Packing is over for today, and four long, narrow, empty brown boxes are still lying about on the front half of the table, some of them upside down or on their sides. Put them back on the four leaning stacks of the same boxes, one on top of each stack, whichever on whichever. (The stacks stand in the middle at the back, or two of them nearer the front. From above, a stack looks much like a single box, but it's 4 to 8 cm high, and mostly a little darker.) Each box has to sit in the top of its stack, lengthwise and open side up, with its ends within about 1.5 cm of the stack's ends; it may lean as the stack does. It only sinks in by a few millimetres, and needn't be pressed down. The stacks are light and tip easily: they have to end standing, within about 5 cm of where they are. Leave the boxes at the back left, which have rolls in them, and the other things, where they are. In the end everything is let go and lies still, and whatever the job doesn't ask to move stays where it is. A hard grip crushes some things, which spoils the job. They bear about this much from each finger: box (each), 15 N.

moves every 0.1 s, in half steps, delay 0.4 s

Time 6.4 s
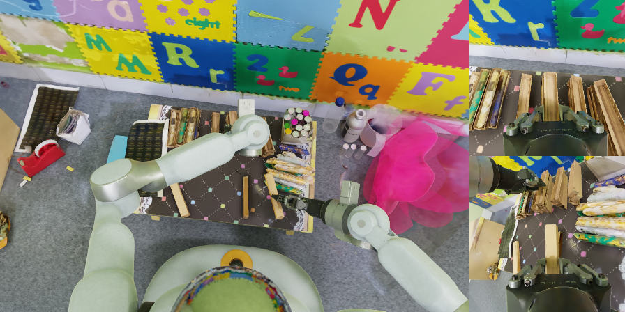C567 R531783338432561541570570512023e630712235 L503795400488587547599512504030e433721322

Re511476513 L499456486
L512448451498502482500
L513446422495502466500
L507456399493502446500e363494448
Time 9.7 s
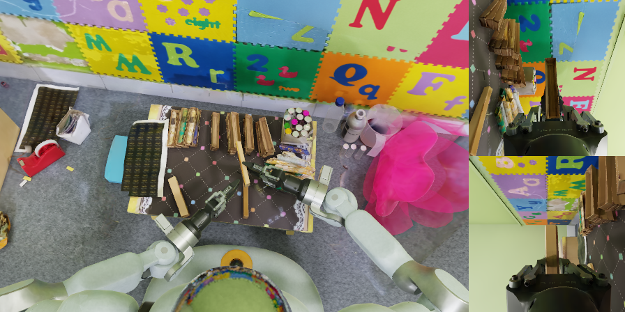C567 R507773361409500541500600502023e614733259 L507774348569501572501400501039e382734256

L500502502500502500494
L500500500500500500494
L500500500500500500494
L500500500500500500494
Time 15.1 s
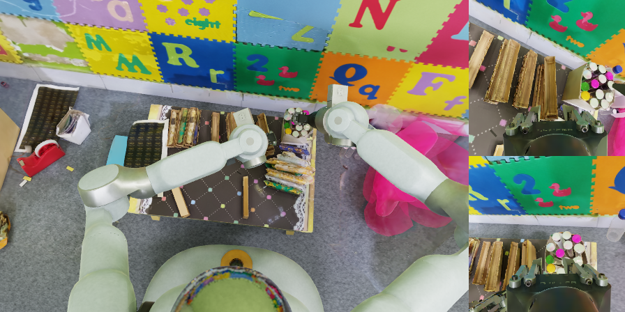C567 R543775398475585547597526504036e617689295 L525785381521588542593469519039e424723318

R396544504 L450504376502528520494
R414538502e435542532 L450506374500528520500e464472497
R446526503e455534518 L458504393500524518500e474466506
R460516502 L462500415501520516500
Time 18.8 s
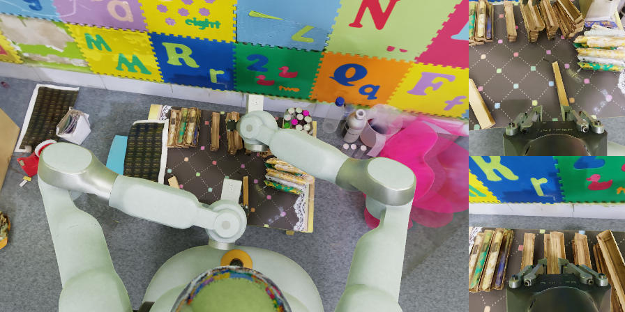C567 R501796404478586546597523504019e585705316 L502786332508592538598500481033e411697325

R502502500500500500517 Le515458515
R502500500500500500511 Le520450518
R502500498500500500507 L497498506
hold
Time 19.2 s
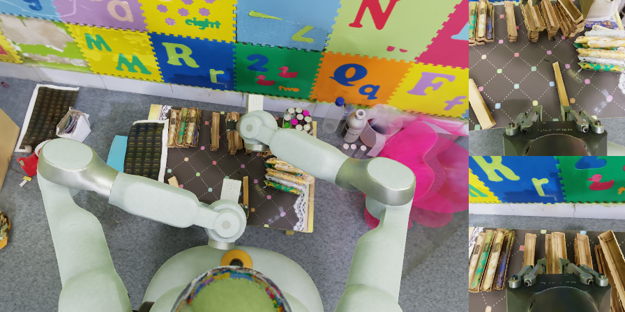C567 R500796404477586546597524504027e585705316 L502786332507592538598500482033e412694326

R507480489 Le515462511
R512460479 Le519454514
R532446459505498506500 L510516519496494502500
R553444441507496509500e599494441 L523538528490488501500
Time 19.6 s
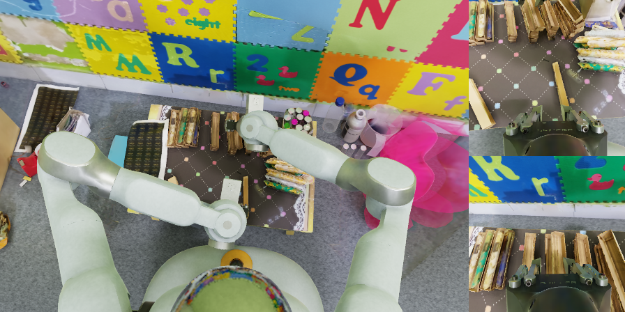C567 R500796404477586546597524504038e587704315 L502786332508592538598500481033e414689328

R581464424507492513500e622504408 L539558549486482501500
R588478412508490517500 L543570556482478502500e561536512
R602490404505492516500 L537552551488480501500
R598488407508492517500 L521532536494486501500
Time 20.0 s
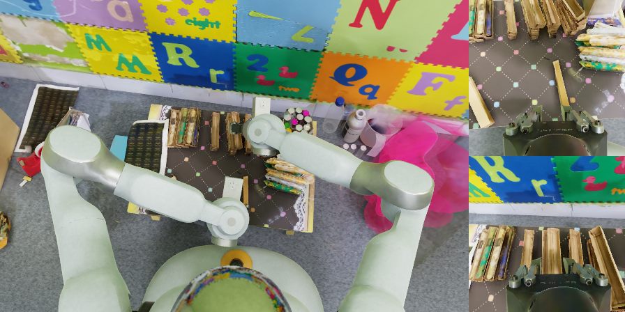C567 R508788396475584548597525506038e598702307 L504790335505594535599500485033e419688329

R598492409508490517500e589482357 L514514517
R602498406505492516500e573478355 L507502507
R585508424505494516500 L506498499e502504500
R571520437507494515500 L506498499e500506500
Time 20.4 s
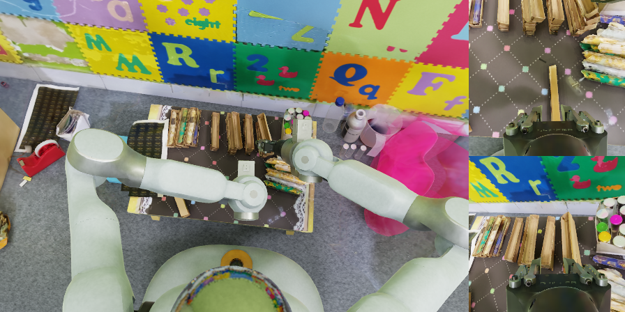C567 R527784379461577551592537515038e621700285 L511801343500597525600501497033e426695331

R547526460505496512500 L504498500
R536532475501498506500 L504496502
R511514491
R508506497
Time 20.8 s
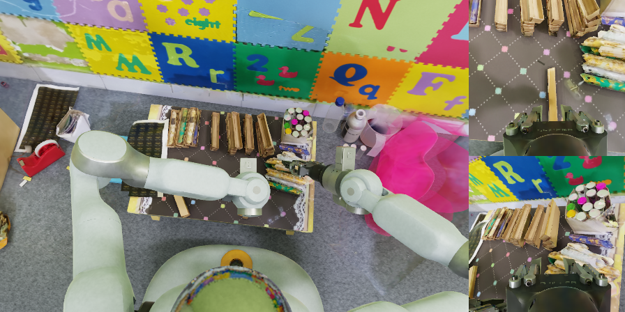C567 R544784364448568552585546524038e633695262 L511802343500597525600501497033e427696331

hold
hold
L502516504
L501532508
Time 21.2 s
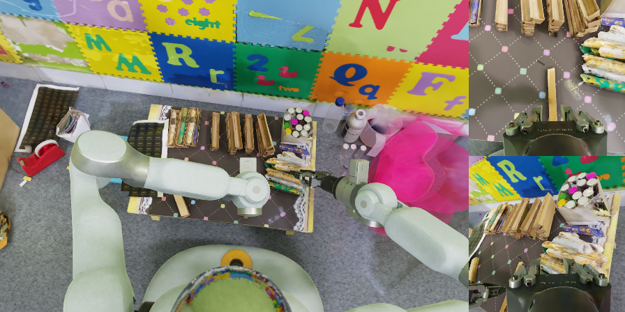C567 R548788360446566552584548525038e634694257 L511802344500597525600500498033e427696331

L497540510500500502495
L497538508500500502495
L499526506500500500494e499526492
L496518504500500500494e495522492
L496508502500498500494
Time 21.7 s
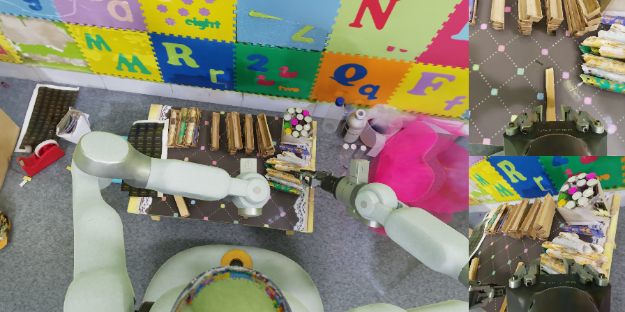C567 R548788360446566552584548525038e634694257 L512806345501597526600500498032e428698330

L496502504500498500494
R493480509500500498500 L498500504500500500494
R483462516498502496500 L498502504500500500494
R446464549495504490500 L498502502500500500494
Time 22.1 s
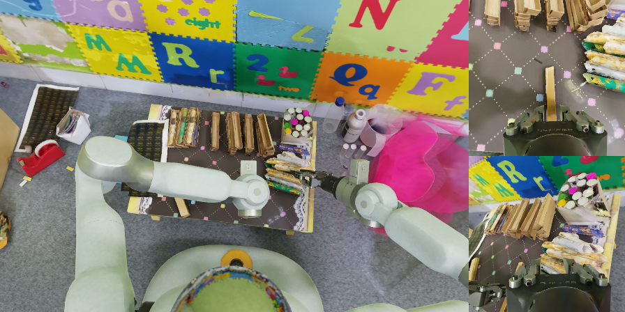C567 R548788360446566552584548525038e634693257 L512810345501597525600500497024e428701330

R412480574493504485500 L498502502500500500494
R382486591493504485500 L498480502500500500495
R385492599490506483500e414566636 L498460502
R381494599490506481500e392560640 L500432502509496489500
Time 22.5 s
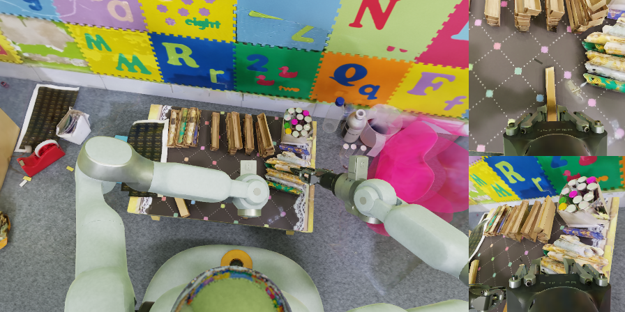C567 R546785364452571551587545520038e632696264 L512810346501597525600500497017e428701330

R381494603490508483500 L496418500516494478500
R398508588488506483500 L489426493525490464507
R417516580490506481500 L489438491534486451500
R451524553493506485500 L482460476528490457500e391532432
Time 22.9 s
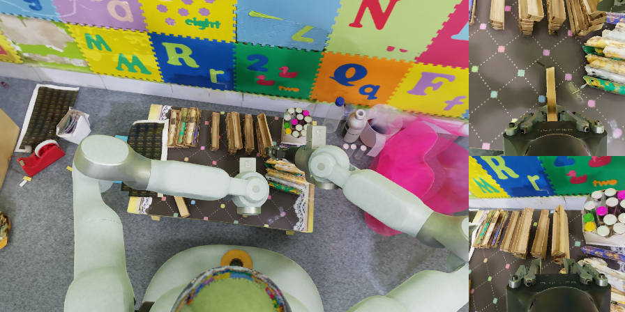C567 R524785382465581547593533513038e616705288 L511803347503596528600497499015e422699328

R468522527495504490500 L483472469521492466500e411542432
R495518511495504494500 L492480479512494475500
R494506503e491478515 L495488484507496485500
Re499478510 L499494494503498494500
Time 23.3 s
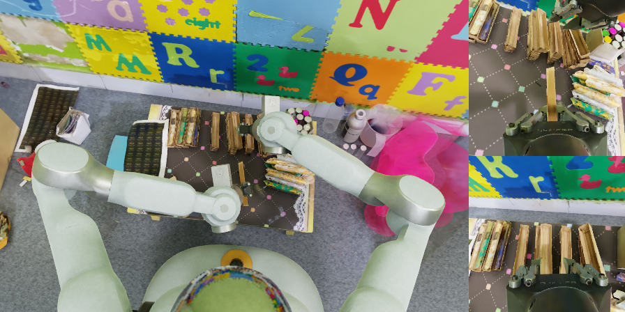C567 R506788397476587543597523507038e596709308 L508789349526582551595468504015e405698321

L501502490e491510489
L502500496e493510491
hold
hold
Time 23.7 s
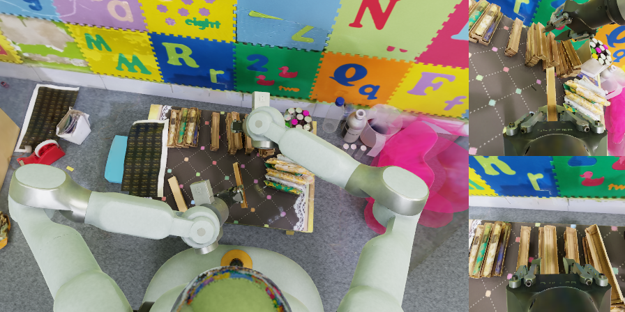C567 R506790399479589541598521505038e590708311 L507786347534574558589455505015e396703313

hold
hold
hold
hold
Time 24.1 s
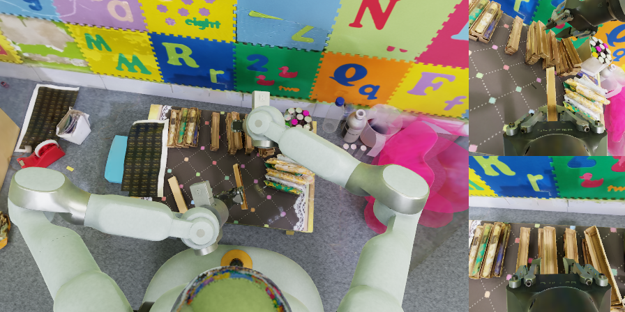C567 R505790399479589541598521505038e589708312 L507786346534575557589455505015e395704312

R495514507
R489528515
R489536515500500500495
R495536512500502498495
R499526508500502498494e485494509
R497516506500500500494e491488509
R501504506500500500494
R500500504500500500494
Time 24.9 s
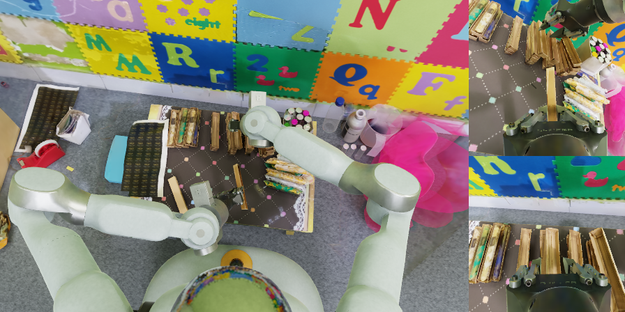C567 R504796402480589541598520504035e586708313 L507786346534575557589455505015e395704312

R498500500500500500494
R500500500500500500494
R500500500500500500495
R500500500500500500495
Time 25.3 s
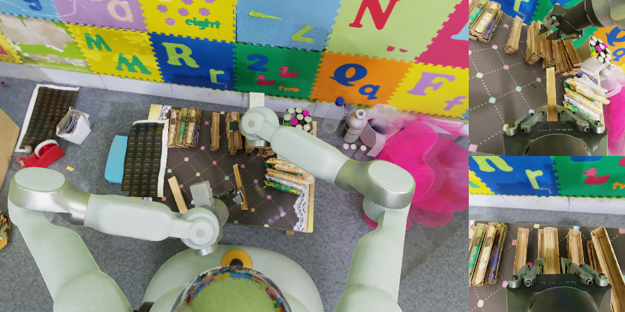C567 R503798403480589541598520504028e584708315 L507786346534575557589455505015e395704312

R500494500500500500507
R500490502502498498500
R492490503503498490500
R486492501502498482500
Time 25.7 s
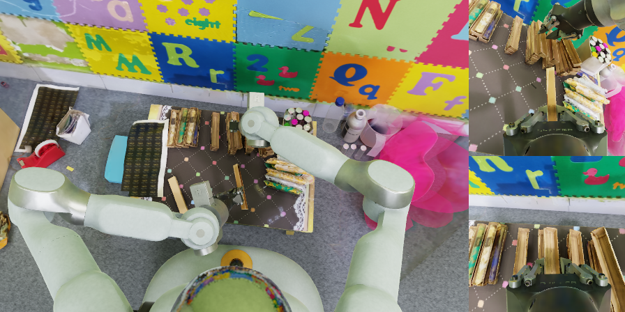C567 R503798403480589541598520504027e584707315 L507786346534575557589455505015e395704312

R480496500503498488500e468480521
R490502501501498494500e483482514
R504508502
R500506500
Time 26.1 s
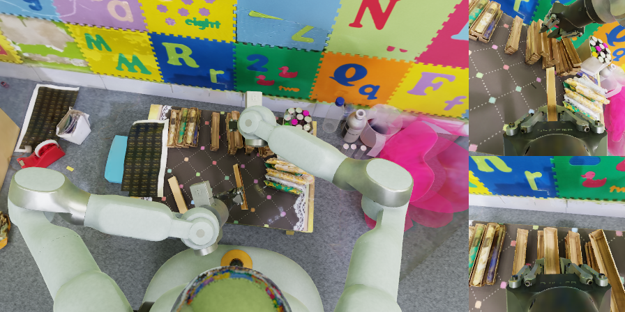C567 R502796403486590542599513505027e582706316 L507786346534575557589455505015e395704312

R498504500
hold
hold
hold
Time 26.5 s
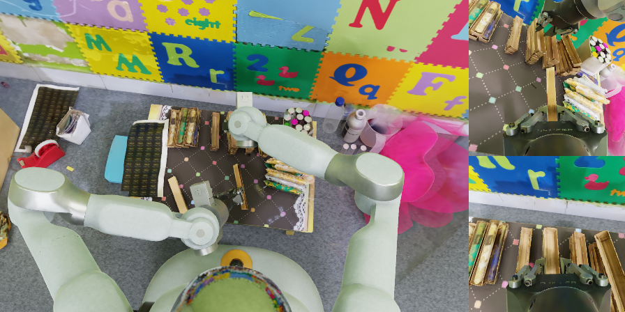C567 R501797403488590542599510506027e579704318 L507786346534575557589455505015e395704312

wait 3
R500500500500500500514
hold
hold
R500500500500500500494
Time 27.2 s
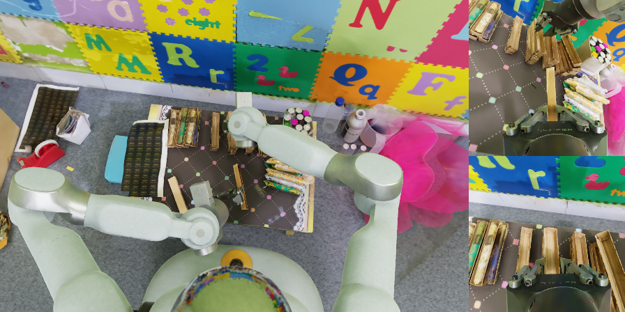C567 R501797403488590542599510506027e578705318 L507786346534575557589455505015e395704312

R500500500500500500494
R500500500500500500494
hold
hold
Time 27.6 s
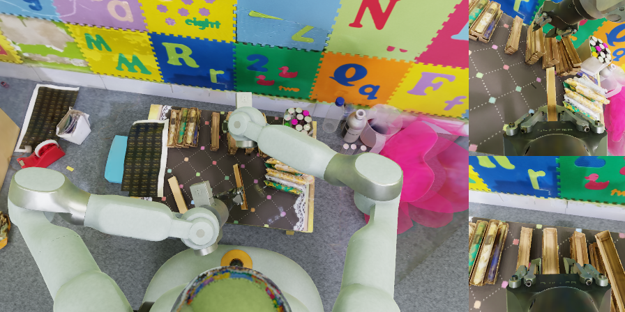C567 R501797403488590542599510506038e578705318 L507786346534575557589455505015e395704312

hold
hold
hold
hold
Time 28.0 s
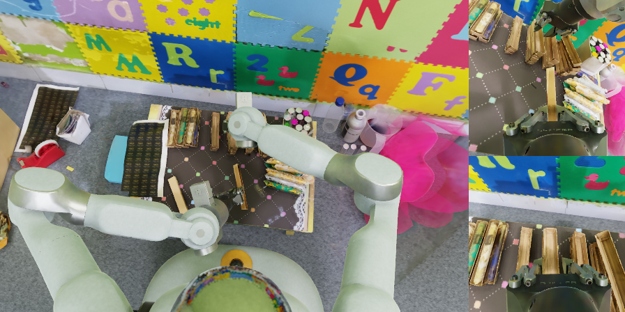C567 R501797403488590542599510506032e578705318 L507786346534575557589455505015e395704312

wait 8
R500498498500500500511
R500498498500500500511
R505474488500500500508
R510450477 Le491516485
R521442446505498516500 Le490520483
R531448417509496529500
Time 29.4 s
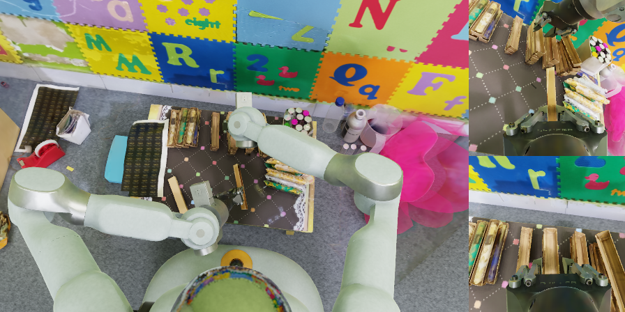C567 R500797403488590542599510506040e580704318 L507786346534575557589455505015e395704312

R551474381510494541500
R548484363513490551500
R561496350511490551500
R559498350511492551500e619504312 Le493518485
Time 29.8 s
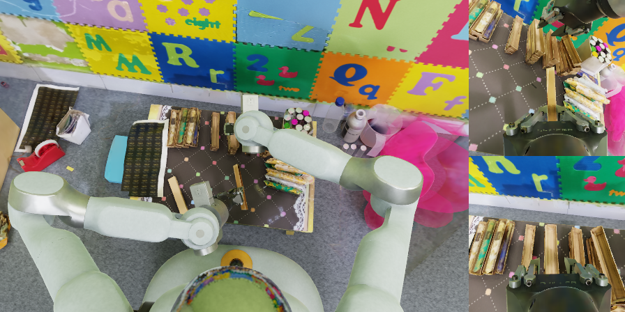C567 R505788393479587545598519507042e595702309 L507786346534575557589455505015e394706311

R559502352511492551500e590492319 L500502518500500502500e497516490
R561504354509494551500 L501504536498500504500
R535512396509494549496 L502500564497500510500
R502524436509492549500 L505496580497498512500
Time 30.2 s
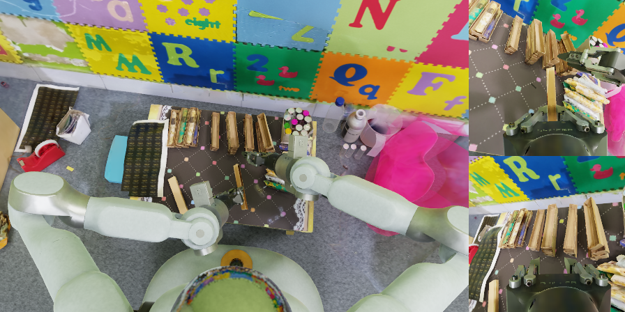C567 R515783366445566551582554520042e623702280 L507785346534575557589456504015e394706311

R486528479507496533500 L504494570501498508500e524506516
R482530506502500518500 L502498544501498506500e512510505
R485510511501500508500 L500502518
R499504506e495514494 L501500508
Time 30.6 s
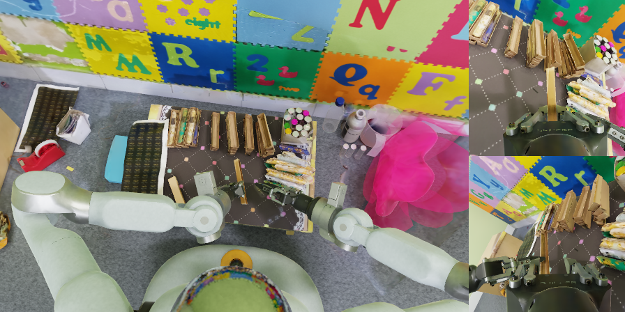C567 R519781345421533551553579531040e632702259 L508787355530579554592461506015e396707312

R504498504e499506490
R504500502
R502500502
R502498504
